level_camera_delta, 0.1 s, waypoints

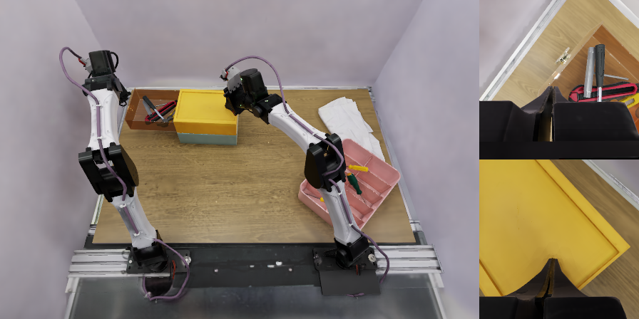R -46 797 695, -66 48 58, 66 0 75, 0. L -424 740 669, -38 70 61, 79 -11 61, 0. Camera 961, 0 87 50, 100 0 0

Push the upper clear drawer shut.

R502509498498500498500 L467562511489511487500
